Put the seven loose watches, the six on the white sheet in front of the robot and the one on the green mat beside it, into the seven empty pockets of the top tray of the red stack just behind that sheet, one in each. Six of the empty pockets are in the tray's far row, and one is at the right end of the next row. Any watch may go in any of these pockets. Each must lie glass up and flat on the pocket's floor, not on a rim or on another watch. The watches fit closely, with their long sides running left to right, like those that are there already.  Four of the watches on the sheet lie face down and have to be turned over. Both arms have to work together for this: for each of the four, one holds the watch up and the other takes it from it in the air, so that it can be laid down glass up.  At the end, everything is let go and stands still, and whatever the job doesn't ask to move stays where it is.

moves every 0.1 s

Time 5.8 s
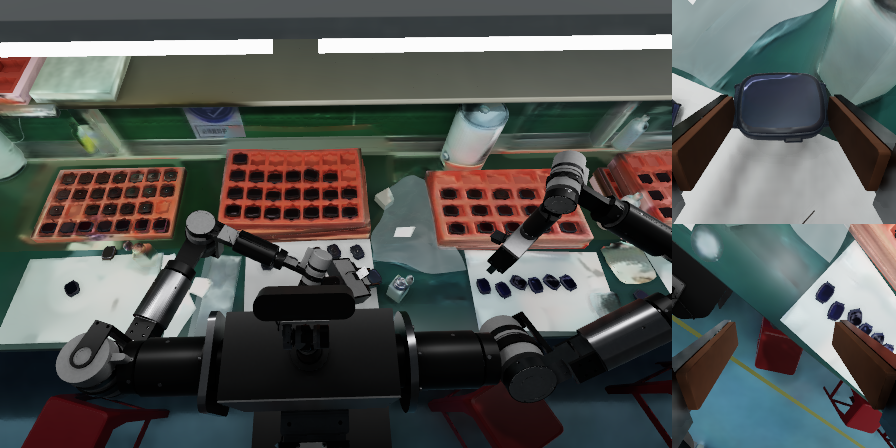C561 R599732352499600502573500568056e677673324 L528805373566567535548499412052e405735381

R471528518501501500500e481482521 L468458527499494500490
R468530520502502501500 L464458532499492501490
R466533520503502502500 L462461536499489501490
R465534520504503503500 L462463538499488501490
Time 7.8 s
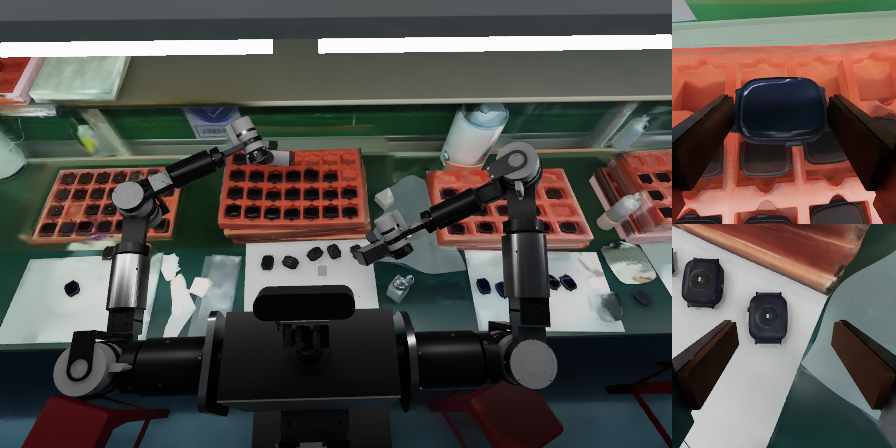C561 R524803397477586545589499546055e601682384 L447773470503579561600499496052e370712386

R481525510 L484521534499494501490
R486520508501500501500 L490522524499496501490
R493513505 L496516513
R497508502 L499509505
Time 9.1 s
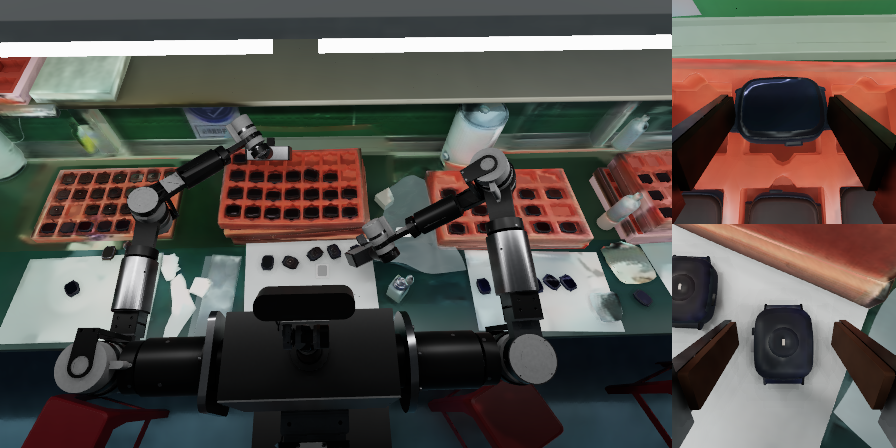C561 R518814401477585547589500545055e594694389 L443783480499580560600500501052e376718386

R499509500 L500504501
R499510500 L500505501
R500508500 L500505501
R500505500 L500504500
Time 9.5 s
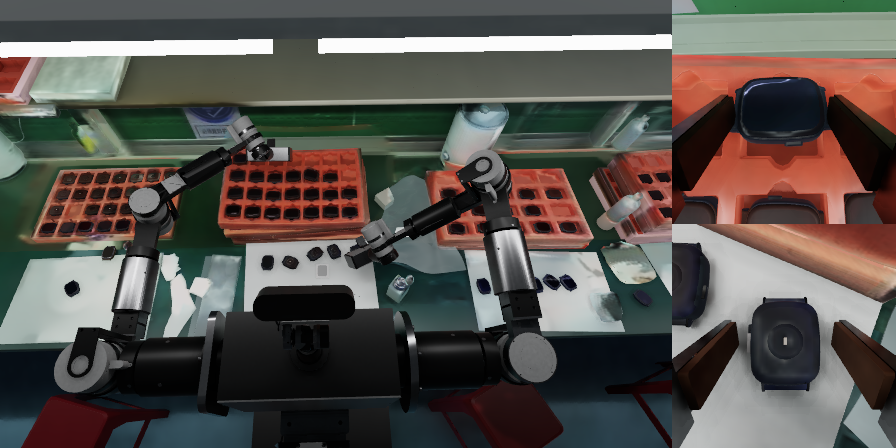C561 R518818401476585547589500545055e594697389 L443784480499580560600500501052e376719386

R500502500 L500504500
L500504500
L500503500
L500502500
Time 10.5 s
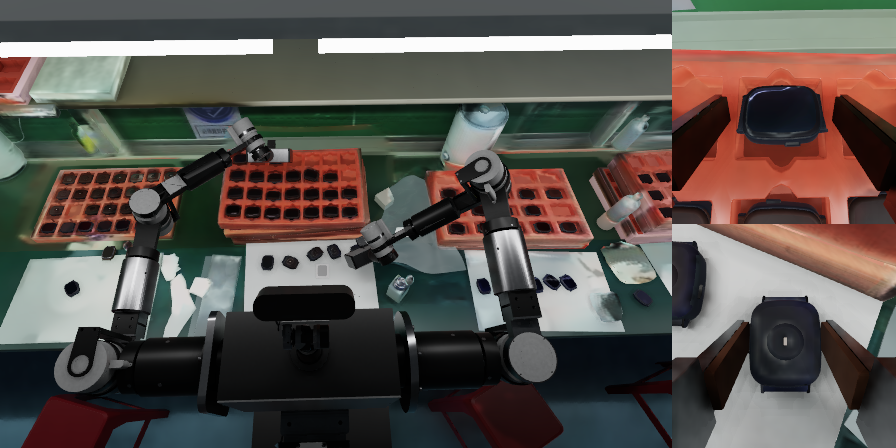C561 R518818401477585547590500545040e593698390 L443786480500580560600500501061e376720386

R500500500500500500490
R500500500500500500491
R500500500500500500491
R500500500500500500491
hold
R500498500 L501497499
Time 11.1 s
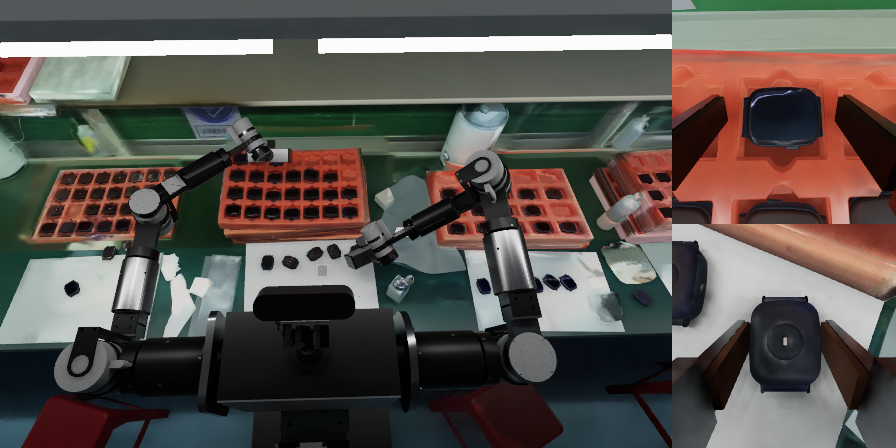C561 R518818401477585547589500545040e594697389 L443786480500580560600500501062e375720386

R500495500 L501494498
R500488498499500502490 L505487490499498498500
R499482497498500503490 L508481482497495495500
R499473494495501508490 L513478471492490490500
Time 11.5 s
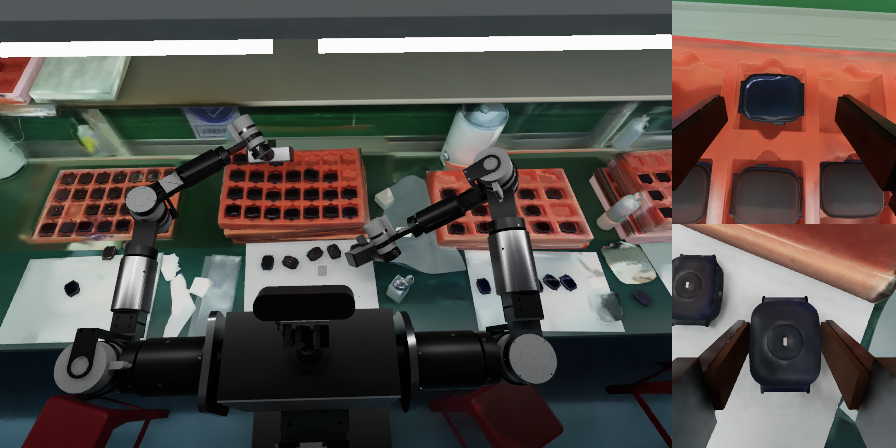C561 R517812399473586544589505545040e599693388 L446780474501582557599494508062e375717386

R499467491491502513490 L517477462489485486500
R499462491488502517490 L521478459487482482500
R499459491487503520490 L521480458485480479500
R500460492486504522490 L520482460484480479500
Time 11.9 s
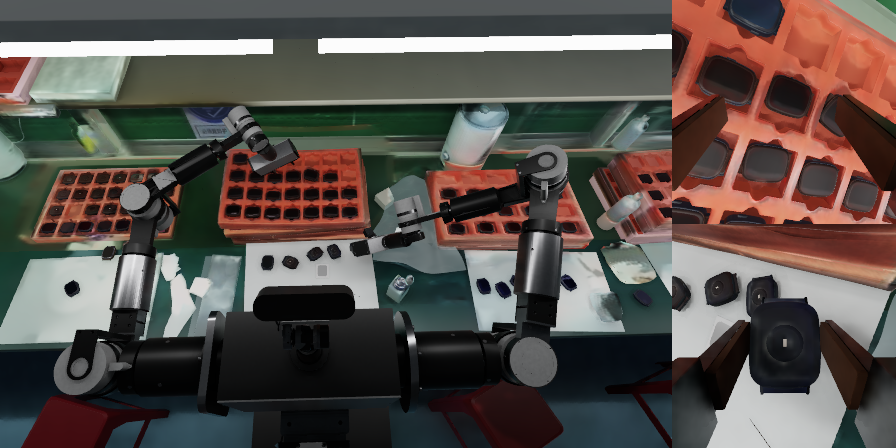C561 R516798395455584530586532539040e619688383 L454772458510590542590473535062e373714386

R499462492485503523490 L519484462484479479500
R500464495485503522490 L518486463484479479500
R500465496484504522490 L517487464485480479500
R499466497484504522490 L517487465485479479500
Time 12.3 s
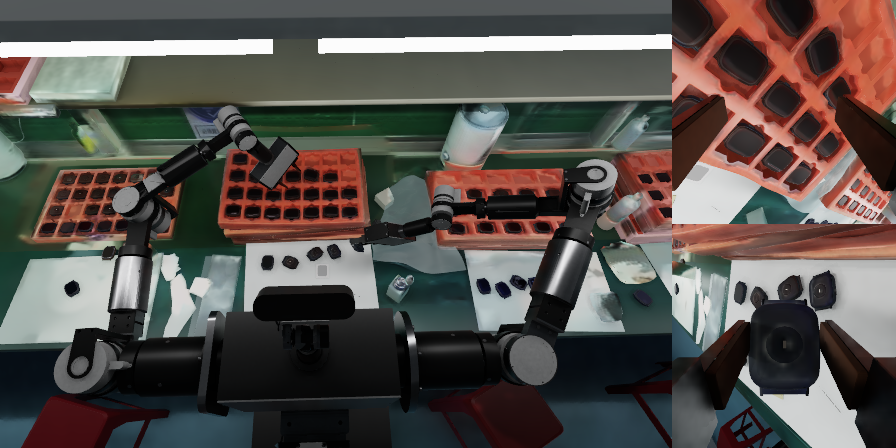C561 R515780391427567512568570522040e647698374 L464765440532591526556460572062e366718386

R498466498484504523490 L517488466484479480500
R498465500484504523490 L517488466484479480500
R497463502483504523490 L517488466484479479500
R496464504484503522490 L517489466484480479500
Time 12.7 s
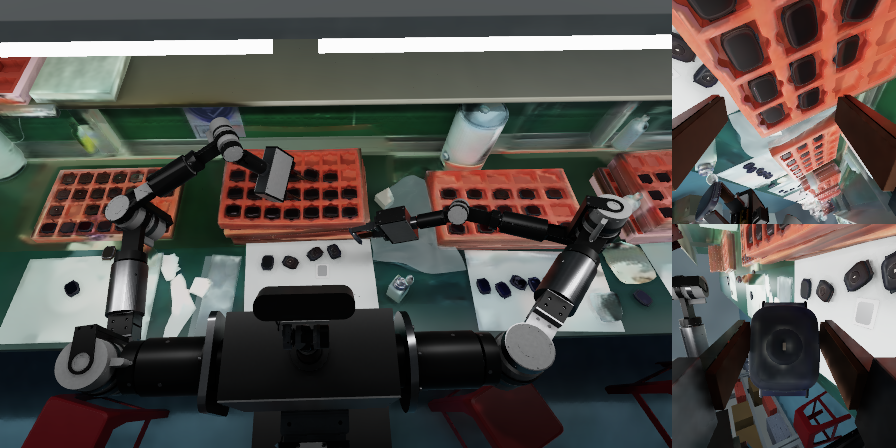C561 R513764391408540502540592499040e662725366 L472759425554582519516468593062e358727385

R494462507485503522490 L517489465485480479500
R491465510487502518490 L518489464485479479500
R489469512489502515490 L519488463484479479500
R486478509493501510490 L522488461484480479500
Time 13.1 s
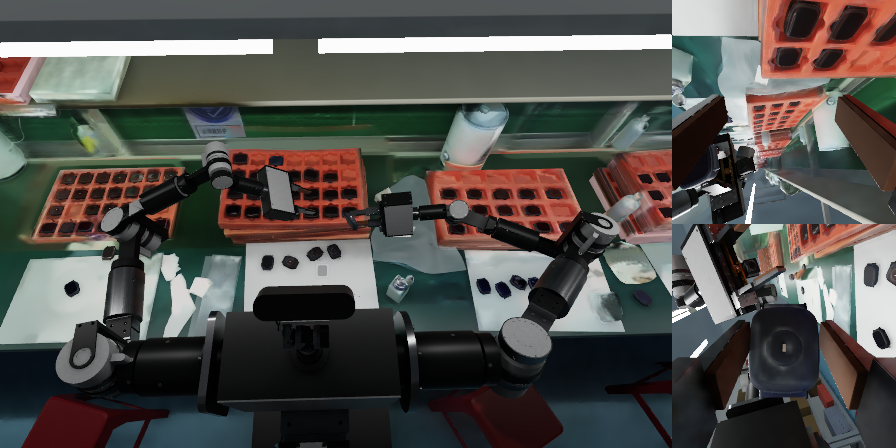C561 R509749395401516500516597480040e661742364 L481754410572566523476492597062e352737382

R485487504496500506490 L524487459485480480500
R489493501498500503490 L525487459486482482500e507510500
R494498498 L526487460488484483500e518510502
R497500499 L524490469492489488500
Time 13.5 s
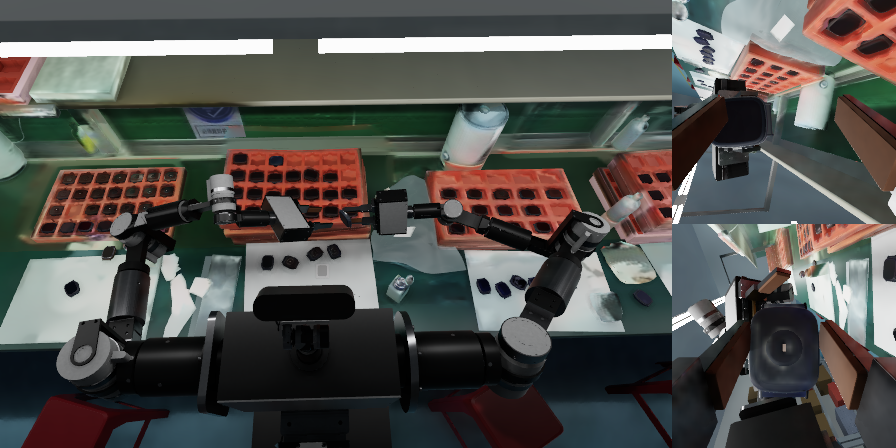C561 R505747395401513499512597478040e658744366 L492748394580550532453520586062e355743382

L523492477495493492500
L516496488497497497500
L510498495
L504499500
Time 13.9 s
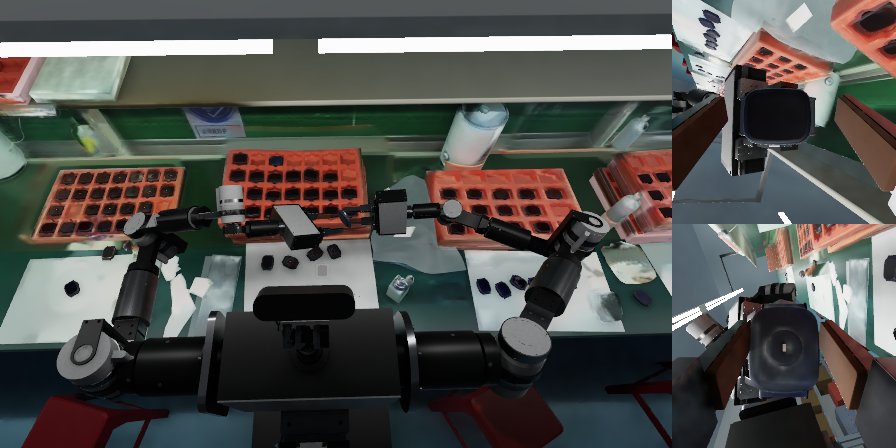C561 R505747395401513499512597478040e658744366 L498747389581548534450526583062e363744383

hold
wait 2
L502500501
L504501501
L508502502
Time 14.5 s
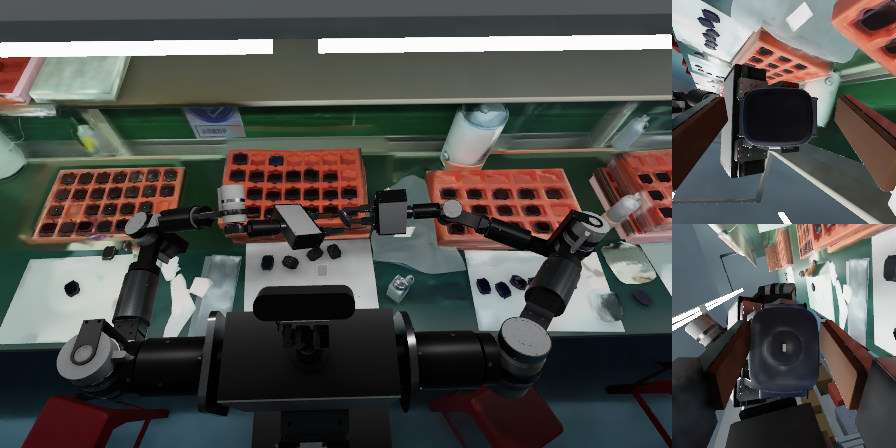C561 R505747395401513499512597478040e658744366 L500747390581548534450526583062e364744383

L510502503
L509502503
L508501503
L506500502
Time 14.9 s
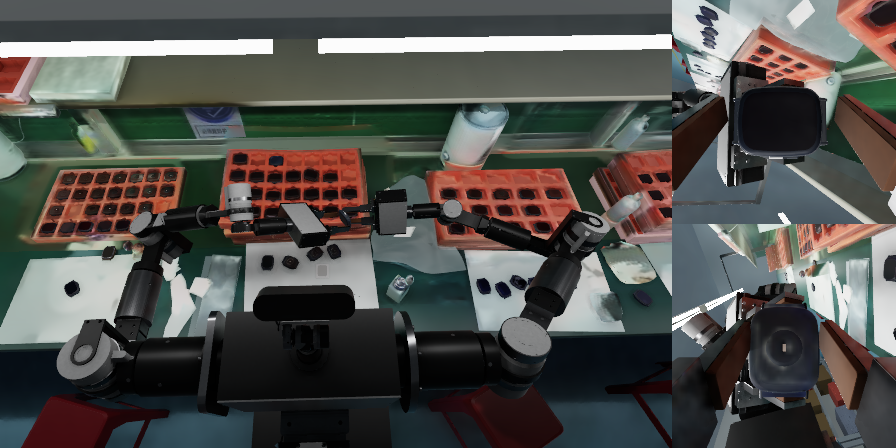C561 R505747395401513499512597478040e658744366 L503748391581548534450526583062e367744383

L504500501
L502500501501500500479
L500500500501500500479
L500500500500500500490
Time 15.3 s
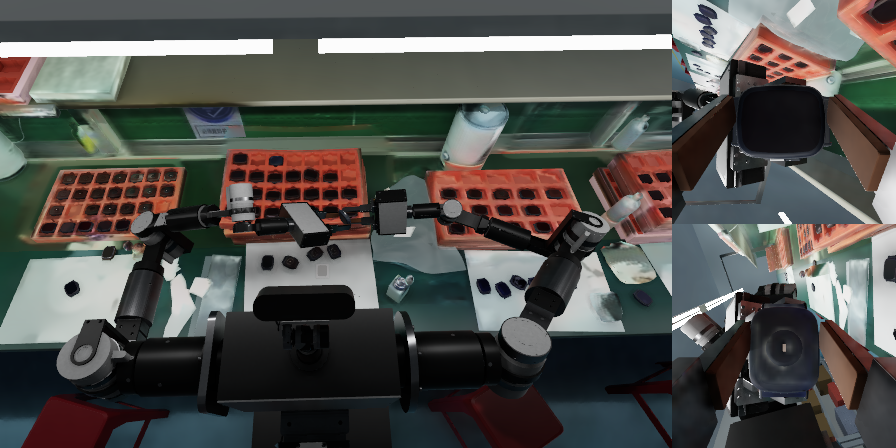C561 R505747395401513499512597478040e658744366 L504748392581547534450525583052e367744383

L500500500500500500490
L500500500500500500490
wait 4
R500500500500500500516
R500500500500500500516
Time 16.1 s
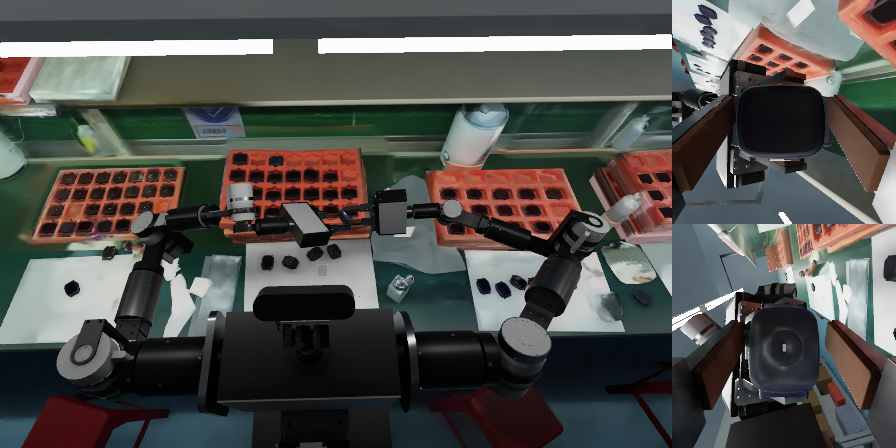C561 R505747395401513499512597478051e658744366 L504748392581547534450525583052e367744383

R500500500500500500507
hold
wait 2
R502500501 L496500500
R504500502 L493500499
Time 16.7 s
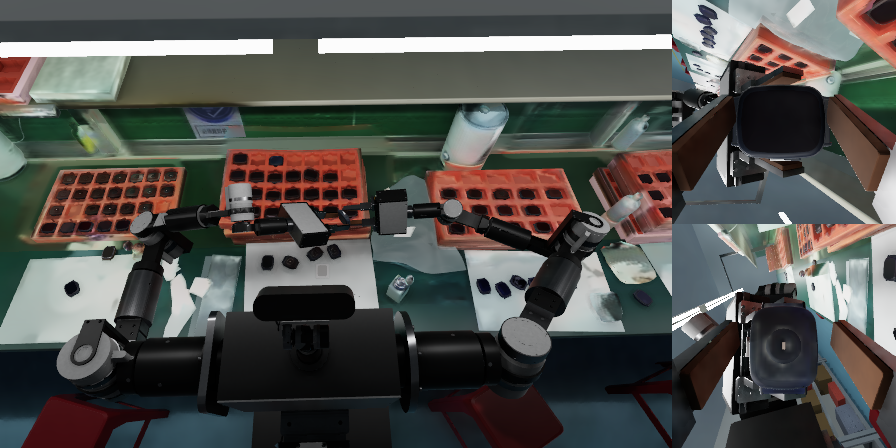C561 R505747395401513499512597478054e658745366 L503748392581547534450525583052e366744383

R501506499501500500500 L484503505502502502490
R497511496502499499500 L476506512504505505490
R487515491507497497510 L468509524508510511490
R478518488511495496510 L464511533511514515490
